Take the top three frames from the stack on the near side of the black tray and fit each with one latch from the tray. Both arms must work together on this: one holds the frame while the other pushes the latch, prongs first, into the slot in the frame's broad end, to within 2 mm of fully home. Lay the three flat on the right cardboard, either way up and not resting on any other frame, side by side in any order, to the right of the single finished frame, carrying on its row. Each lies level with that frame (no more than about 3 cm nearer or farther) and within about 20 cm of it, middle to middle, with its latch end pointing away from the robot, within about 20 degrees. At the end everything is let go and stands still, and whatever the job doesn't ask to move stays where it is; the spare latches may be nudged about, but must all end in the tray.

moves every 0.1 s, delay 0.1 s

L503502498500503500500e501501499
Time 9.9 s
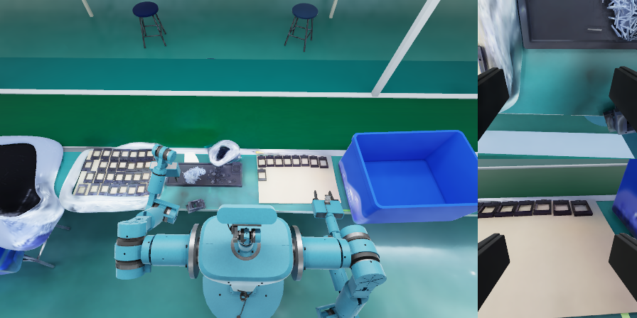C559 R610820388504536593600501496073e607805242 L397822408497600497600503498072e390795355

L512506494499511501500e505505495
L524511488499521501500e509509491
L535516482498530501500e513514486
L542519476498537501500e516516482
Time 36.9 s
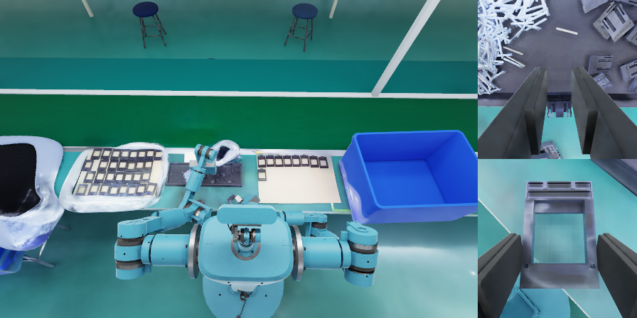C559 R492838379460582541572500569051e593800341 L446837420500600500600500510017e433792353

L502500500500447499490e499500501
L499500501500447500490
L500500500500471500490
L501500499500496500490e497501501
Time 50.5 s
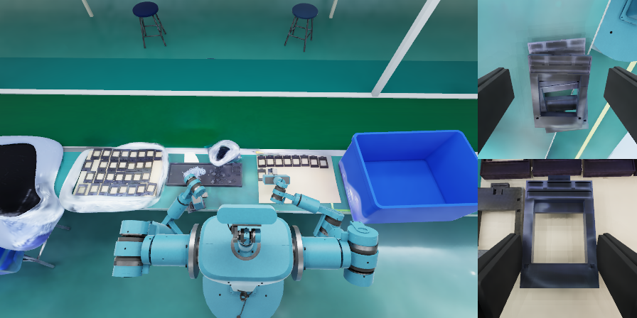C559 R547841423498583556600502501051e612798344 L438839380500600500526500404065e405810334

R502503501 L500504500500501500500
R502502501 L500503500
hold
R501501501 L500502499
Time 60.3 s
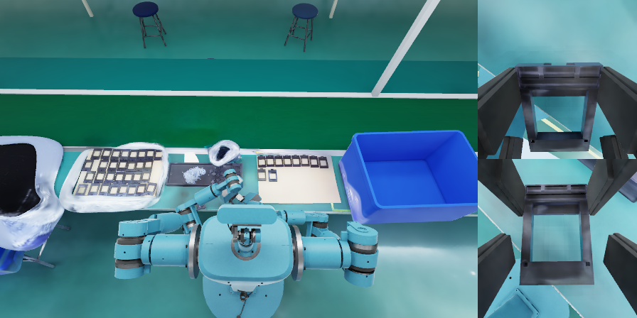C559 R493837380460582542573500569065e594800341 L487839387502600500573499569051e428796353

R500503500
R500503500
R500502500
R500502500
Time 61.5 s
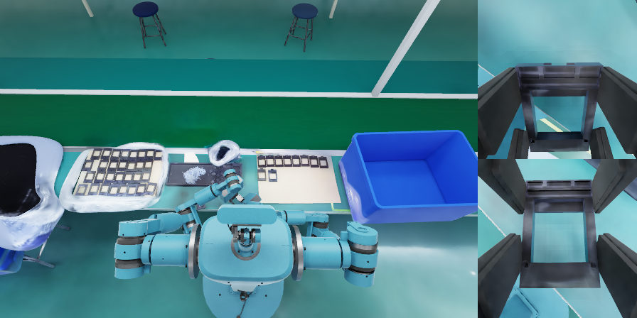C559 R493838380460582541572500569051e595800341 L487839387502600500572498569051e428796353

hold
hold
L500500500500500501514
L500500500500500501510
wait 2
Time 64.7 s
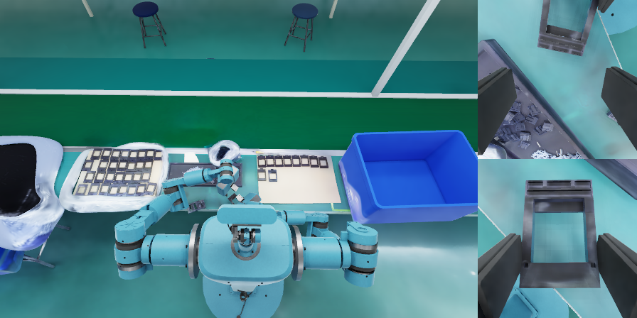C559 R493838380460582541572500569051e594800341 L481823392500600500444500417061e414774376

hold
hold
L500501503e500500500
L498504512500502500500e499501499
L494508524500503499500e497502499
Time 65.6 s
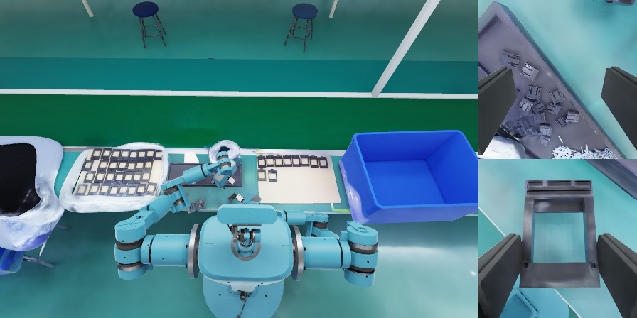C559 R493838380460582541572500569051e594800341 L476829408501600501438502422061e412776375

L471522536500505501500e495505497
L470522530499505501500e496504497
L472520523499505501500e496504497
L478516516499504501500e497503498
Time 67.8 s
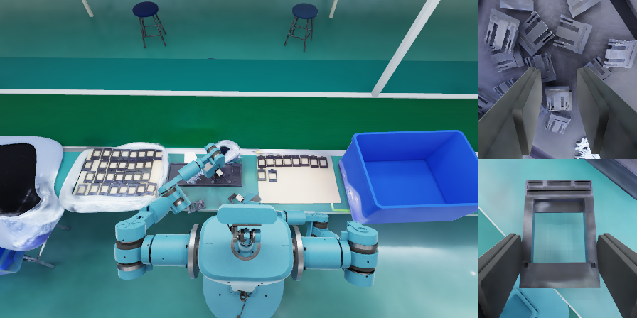C559 R493838380460582541572500569051e594800341 L459844427500600500429500430024e409779373

hold
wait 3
L500500501
L500500503
L499502502
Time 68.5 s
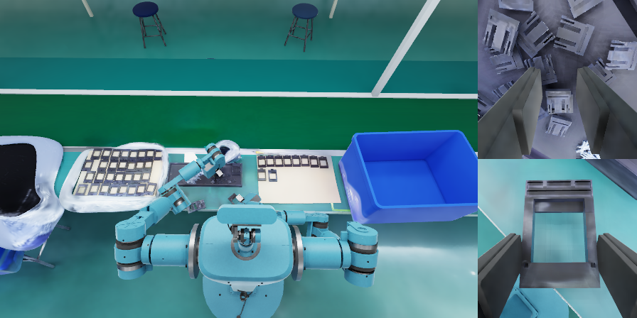C559 R493838380460582541572500569051e594800341 L460844427500600500429500430024e409779373

L498505500
L500504499
L501502499
L501501499500500500483
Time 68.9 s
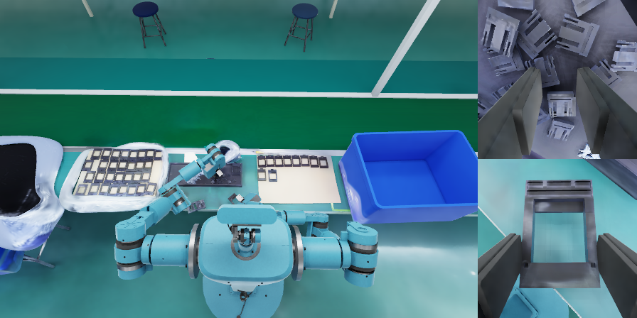C559 R493838380460582541572500569051e594800341 L460845427500600500428500430024e410779373

L500500500500500500483
L500500500500500500491
L500500500500500500491
L500500500500500500491
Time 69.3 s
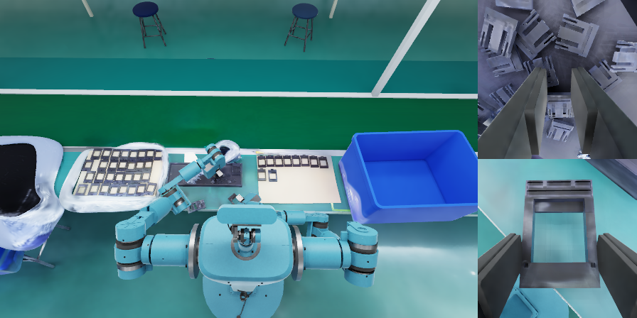C559 R493838380460582541572500569051e594800341 L460845427500600500428500430017e410779373

L501495500
L501490501
L499481502
L498473502
L499483501500476500490
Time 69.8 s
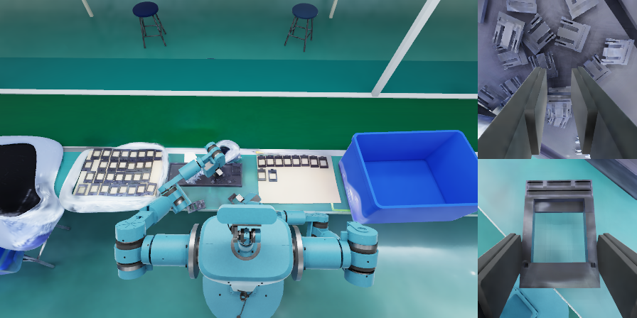C559 R493838380460582541572500569051e594800341 L460840427499600500428500430017e410778373

L500495501500452500490
L501500499500448500490
L502501499500448500490
L502501499500447499490e512507493
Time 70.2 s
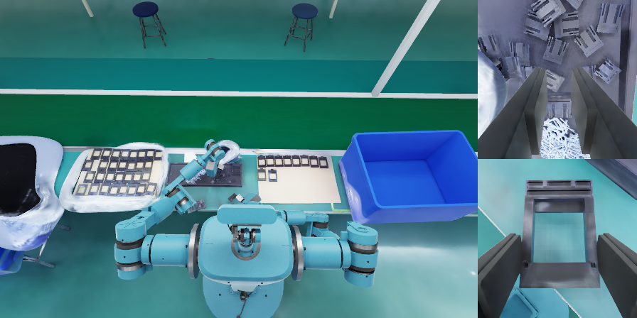C559 R493838380460582541572500569051e594800341 L459837428499600500488500401017e415780371

L502500499500447499490e510505494
L500500499500447500490
L501500499500447500490
L502501499500448499490
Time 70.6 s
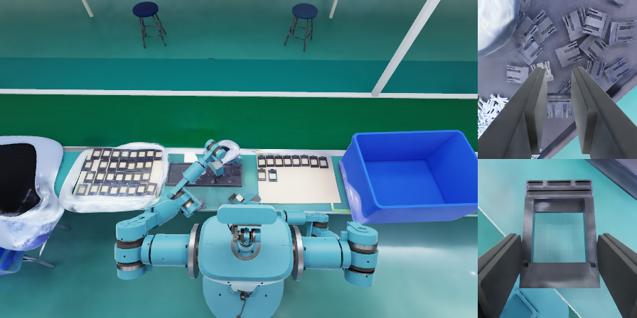C559 R493838380460582541572500569051e594800341 L459837427499600500566501425017e421783368

L502501499500447499490e510502495
L502501498499447499490e507500498
L499500500499448500490
L501500500500447500490
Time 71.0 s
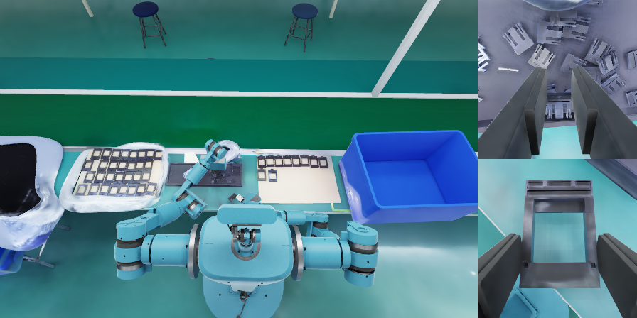C559 R493838380460582541572500569051e594800341 L460837427500600500600500509017e427785364

L502500499500447500490
L502500498500471499490e502500499
L502500499500495499490e491500504
L498501501
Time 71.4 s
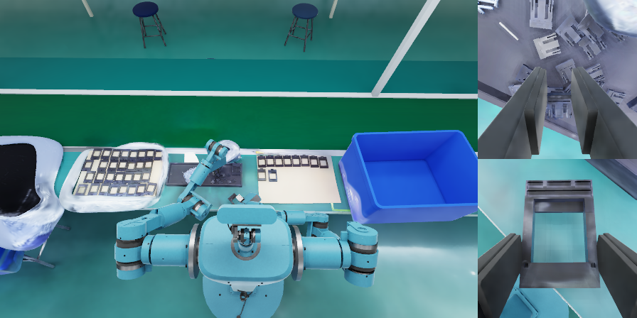C559 R493838380460582541572500569051e594800341 L461837427501600500585499553017e432785362

hold
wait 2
L501499498e500500500
L506498493501498502490e498504498
L512497487503496503490e495508496
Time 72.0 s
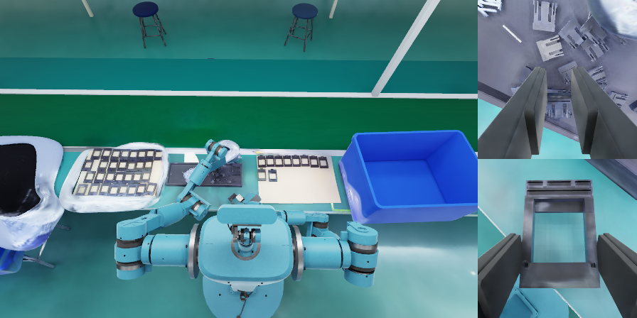C559 R493838380460582541572500569051e594800341 L461837427500600501585499553017e431786362

L518499478504496504490e493512492
L523501468504496504490e492514490
L526503460504497503490e492515488
L524505456503498502490e493515487
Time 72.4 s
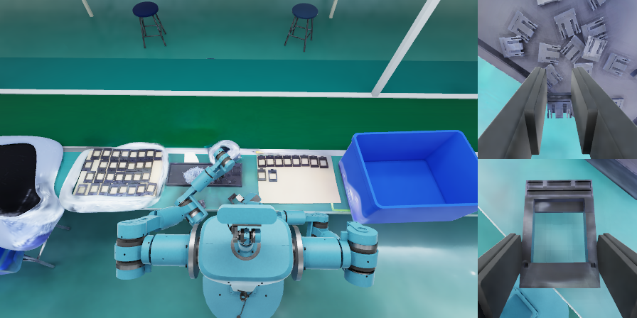C559 R493838380460582541572500569051e594800341 L470836416496600507580500559017e428790359

L521507456502499501490e494514488
L516507462e495511490
L509505475e497506494
L503502490e499502498
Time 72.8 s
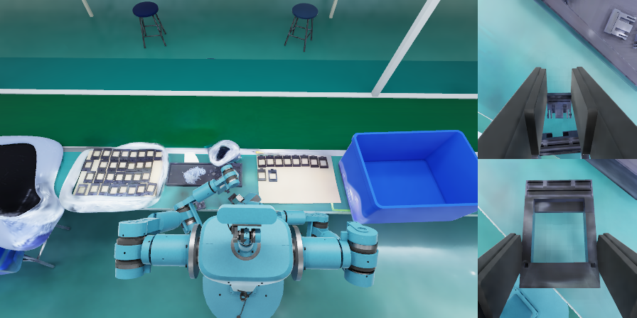C559 R493838380460582541572500569051e594800341 L478838399494599509579499561017e426795355

hold
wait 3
L501500499
L502501499
L502501499
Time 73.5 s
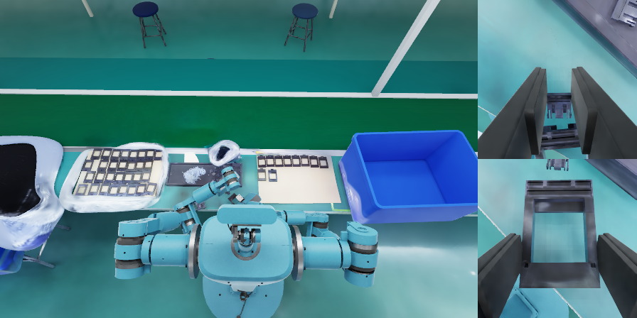C559 R493838380460582541572500569051e594800341 L478838397494599509579499561017e426795354

L501501499
L501501499
L501502499
L501501499
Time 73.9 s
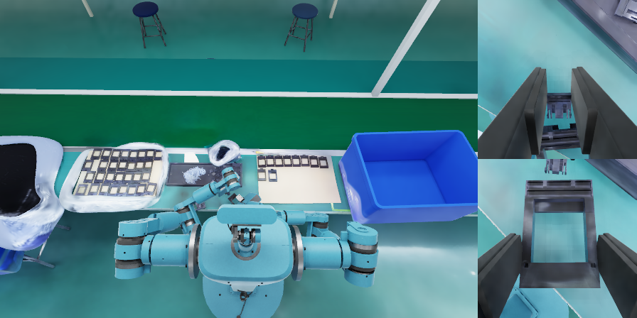C559 R493838380460582541572500569051e594800341 L478839397494599509579500561017e426796354

L502501499
L502501499
hold
hold
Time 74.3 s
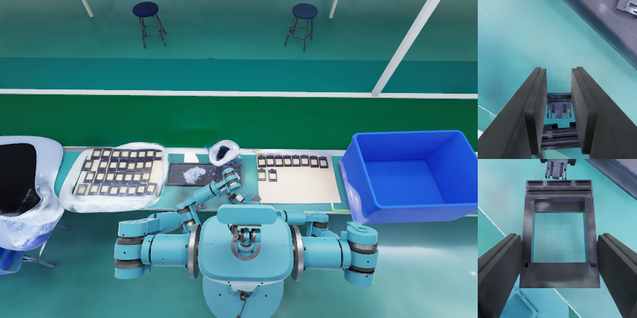C559 R493838380460582541572500569051e594800341 L479839396494599508580500561017e426796354

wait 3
L502500499501499500490
L503500498
L503500497
L502500498
L502499498
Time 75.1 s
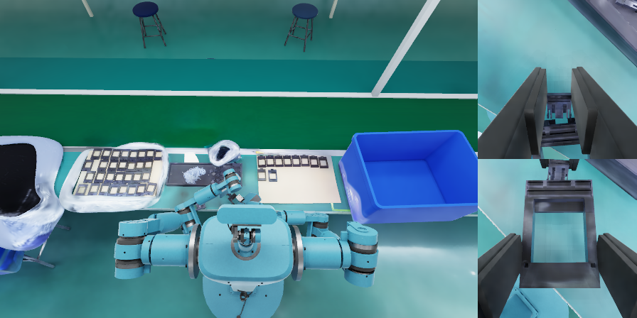C559 R493838380460582541572500569051e594800341 L480840395494599509579499561017e427796353

L502499498
L501498500
L501497501
L501498501
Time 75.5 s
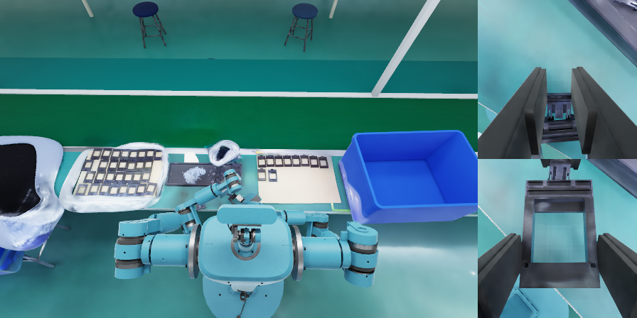C559 R493838380460582541572500569051e594800341 L480839395494599510579499561017e428796353

L501499500
L501499500
L502500501
L502500502
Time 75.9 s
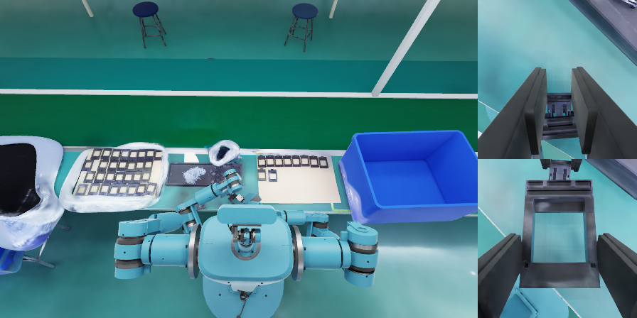C559 R493838380460582541572500569051e594800341 L481839395494599509579499561017e428796353

L501500501
L501501500500499500490
L501502499500498500490
L501501498498497499490
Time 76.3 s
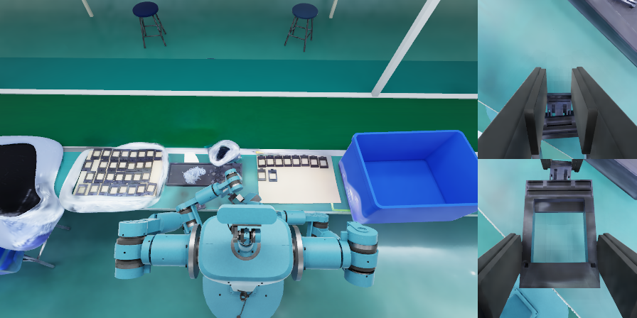C559 R494838381460582542572500569051e594800341 L481839395493599509579500562017e429795353

L500500497497496498490
L500500497498496498490
L500500497498497498490
L501501497498498498490
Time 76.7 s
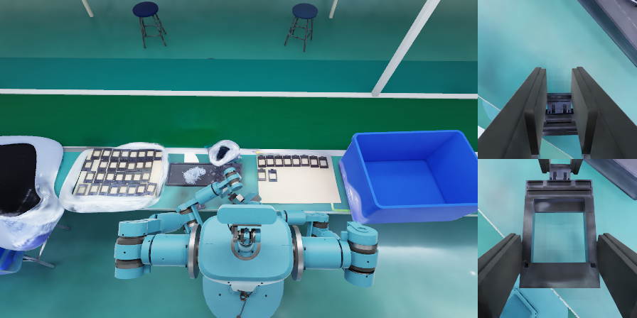C559 R494838381460582542572500569051e595800341 L482839394496600506575499566017e429796353

L501501498498498498490
L501501498498498498490e494498505
L501501497498498498490e492498506
L499500498498499498490
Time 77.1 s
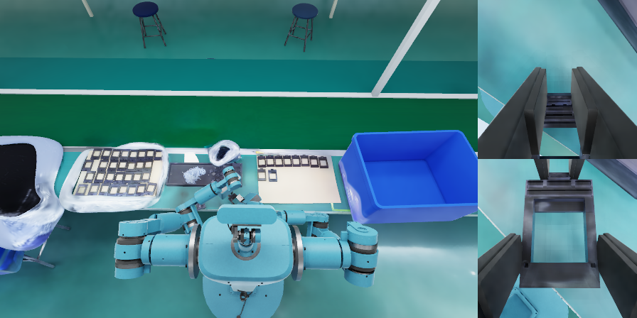C559 R493838380460582541572500569051e595800341 L482840393499600502573500569017e428796353

hold
L501500499
L502500499
L502501498499499500490
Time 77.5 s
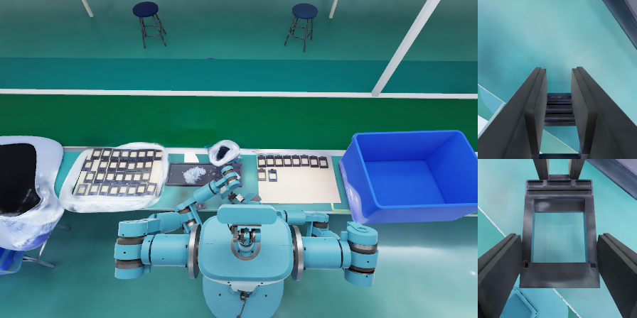C559 R493838380460582541572500570051e595800341 L482839392500600501572499569017e427796353

L501501498e496498504
L501500498499500499490e494498505
L501500499
hold
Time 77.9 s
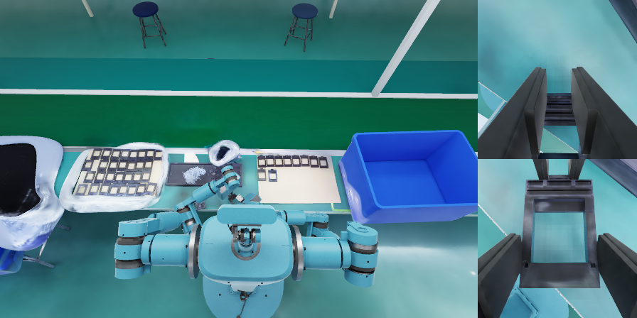C559 R493838380460582541572500570051e594800341 L482840392500600500571500570017e426795354

hold
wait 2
L500500500500500500514
L500500500500500500511
hold
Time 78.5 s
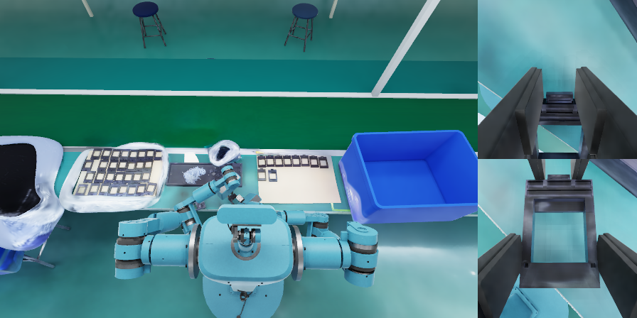C559 R493838380460582541572500570051e594800341 L483840392500600500571500570025e426795354

hold
hold
hold
L498495502500500500522
L496491505500500500522
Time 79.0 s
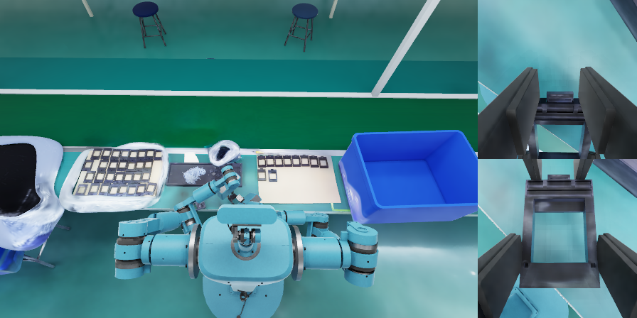C559 R493838380460582541572500570051e594800341 L483840392500600500572500570033e426795355

L495489506500500500527
L495489505500500500516
L495489505500500500506
L496491504e494494509
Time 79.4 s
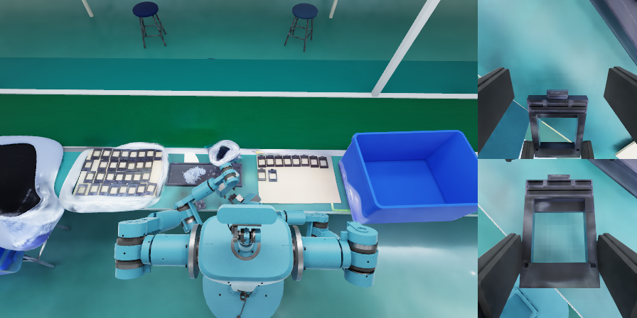C559 R493838380460582541572500570051e594800341 L481835394501600499572500570065e426793357

R499484500 L494475507e495487516
R498468500 L491458511
R497477501 L496472509501524499500
R498493501 L500492503500548499500
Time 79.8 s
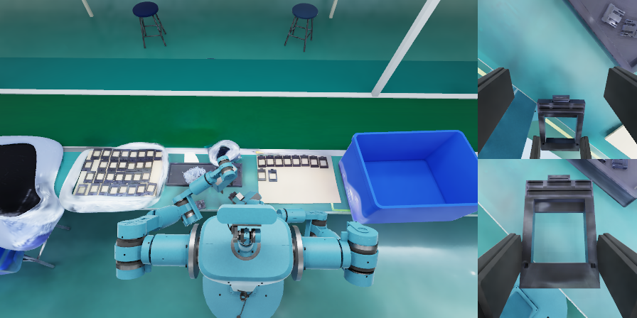C559 R493831380461582541572500569051e593799343 L479824397501600499577500563065e424787363

L497500501500553501500
L498499502501553500500
L498499502501552500500
L497500502501552500500e492492508
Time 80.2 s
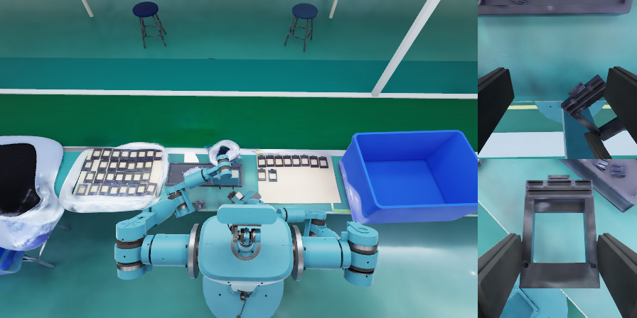C559 R493830380460582541572500570051e592798344 L479823396501600499599499487065e417780371

L498500502501553500500e496496503
L500500499500553500500
L499500500500552500500
L498500502501552500500e496493505
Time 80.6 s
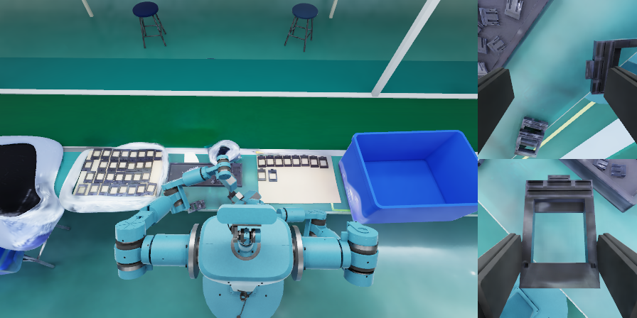C559 R493830380460582541572500569051e592798344 L478823396501600499557499418065e413776375

L498500502501529501500e502502499
L500500499500505500500
hold
hold
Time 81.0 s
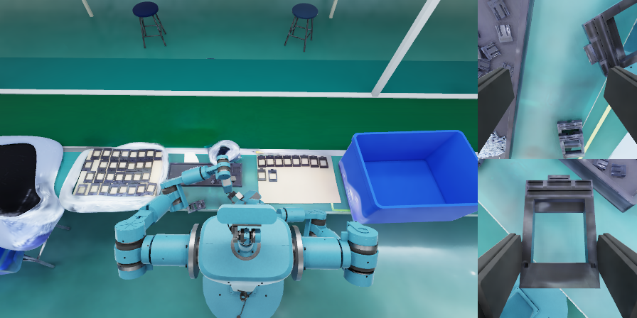C559 R493830380460582541572500569051e592798344 L478823397500600500524500403065e412775376

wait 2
L498502500e500505497
L493506497500503499500e499519487
L485511493501505497500e495535473
L474517488502504496500e492548460
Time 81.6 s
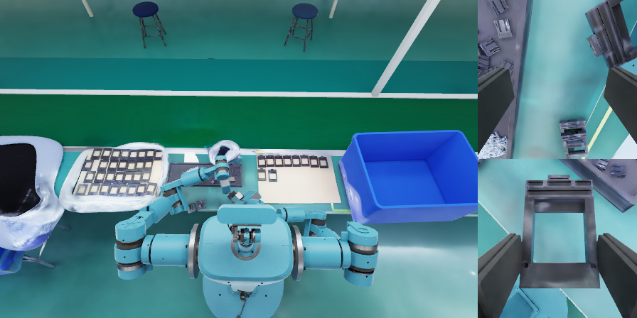C559 R493830380460582541572500569051e592798344 L475824396501600501521500402065e411781371

L461522484501502497500e491553449
L450526478e492551441
L442527471499497501500e492546438
L442525467498495503500e493537441
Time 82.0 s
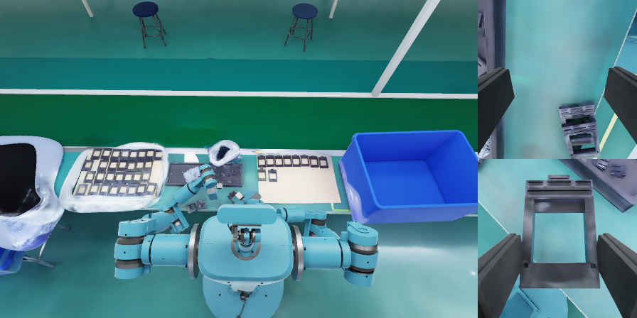C559 R493830380460582541572500569051e592798344 L453834389503600503519502402065e407802349

L451520469497495503500e495526452
L469513478497496502500e497514470
L488505490e498505488
L498501498
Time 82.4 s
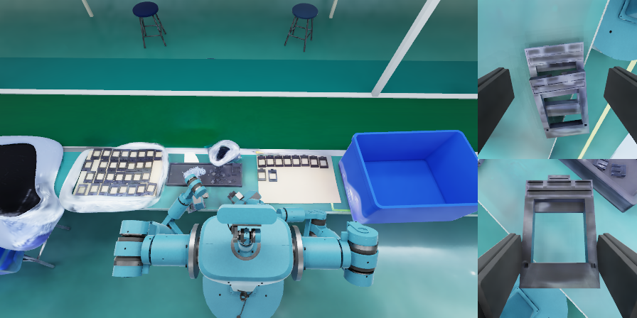C559 R493830380460582541572500569051e592798344 L439840380500600499524499403065e405811334

hold
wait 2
R516505516499506500490e510502499
R560518555498522501490e535504497
R614529590498539501490e562504493
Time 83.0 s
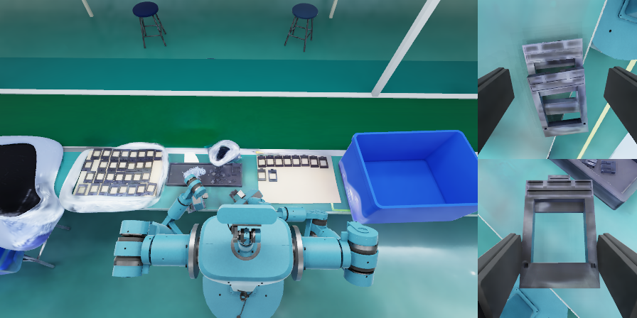C559 R499832387463582544578501563051e596798344 L439840380500600499524499403065e405811333

R582519559499526499490e542502495
R595515554500527499490e544499492
R629515566501536501490e557497487
R611511548502528499490e547496487
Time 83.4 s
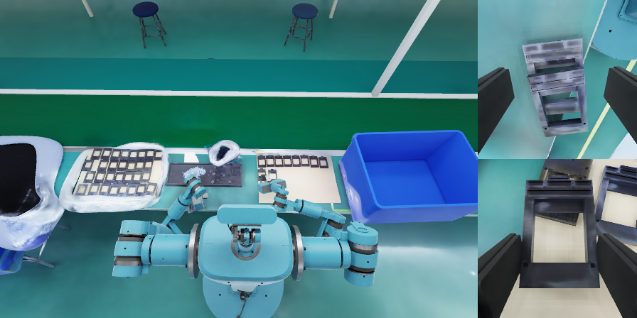C559 R544840415487582555598503519051e615799340 L439840380500600499524499403065e405811333

R546504517501510499490e519498494
R508501502
hold
hold
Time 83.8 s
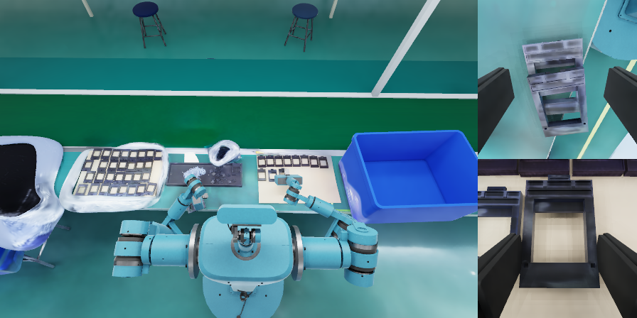C559 R564842423497582558600501503051e626798337 L439840380500600499524499403065e405811333

hold
R501501501 L498502500500498500500
R502502501 L497504499500497500500
R502502500 L497505499500497500500
R502502500 L497504499500497500500
R502502501 L497503499500497500500
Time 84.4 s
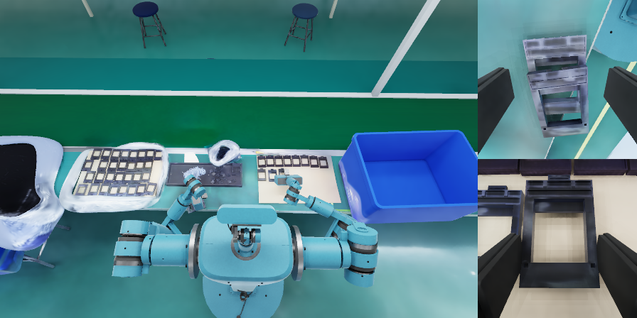C559 R564843423497582558600502503051e626798337 L438841380500600500527500404065e404811332

R502502501 L497503499500497500500
R502502500 L498503500
L498503500500498500500
R500501500 L498503499
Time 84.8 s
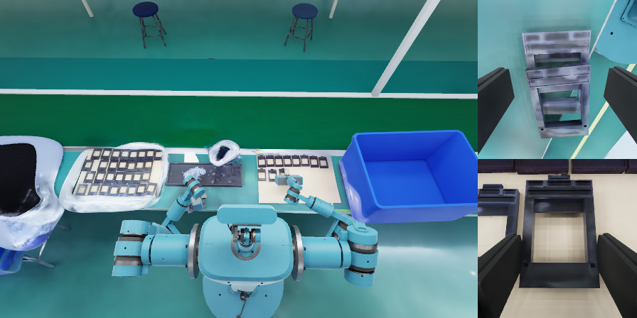C559 R564843423497582558600502503051e626798337 L437842380500600500531500405065e404812331

L498502499500498500500
R500501500 L499502500
L499502500500498500500
R500502500 L498502499
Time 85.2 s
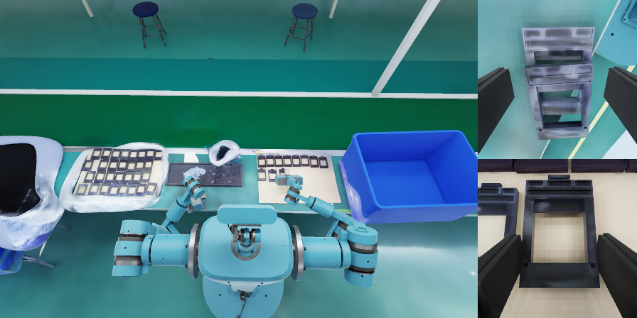C559 R565844423497582557600502503051e627798337 L436843379500600500533500406065e404812330

L499502499500498500500
L499502500
R501501500 L498502500500498500500
L498502499
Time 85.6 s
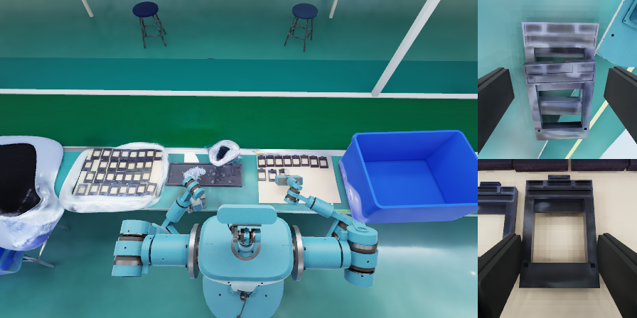C559 R565844423497582557600502503051e627798336 L435844379500600500536500407065e403812329

R500502500 L499502499
L499502500500498500500
L498502500
hold
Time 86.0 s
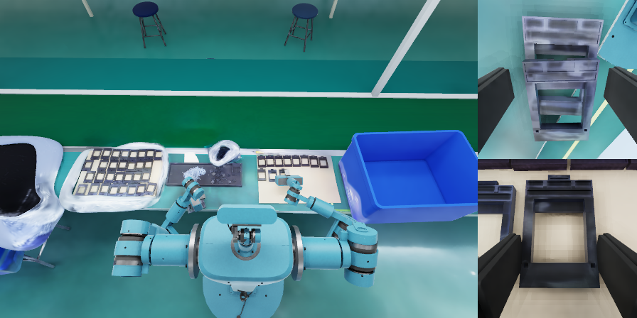C559 R565845423497582557600502503051e627799336 L435845379500600500538500408065e403813328

hold
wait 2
R499502500 L502502499
R497504500 L504503499
R499505500 L501504499
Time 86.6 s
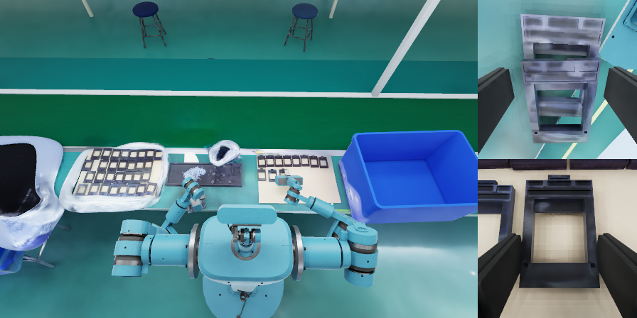C559 R565845424497582557600502503051e627799336 L435846379500600500539500408065e403813328

R502505500 L498505499
R499503500 L498504499
R495500501 L499503500
R495501500 L500502501500500500475
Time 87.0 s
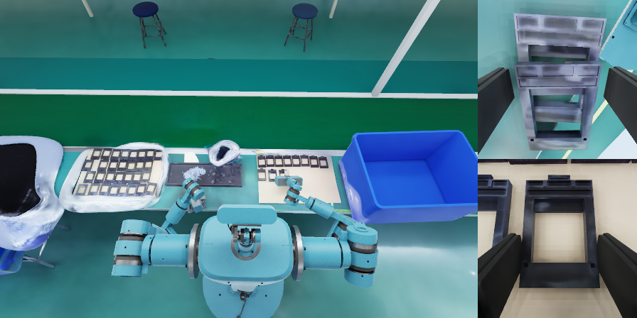C559 R565847424497582557600502503051e626799336 L435847379500600500539500408065e403813327

R497503498 L500501500500500500475
R498502498500500500514 L501496500500500500486
R499501499500500500505 L503492501500500500489
R501498500 L503488501500500500489e511498505
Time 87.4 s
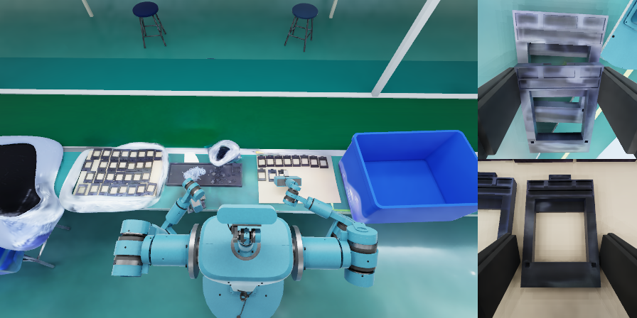C559 R564847423497582558600502503060e625799336 L435847379500600500539500408051e403813327

R502495501 L501486501500500500489e510498506
R501494501 L501487501
R501495501 L501488500
R501496501 L501489500
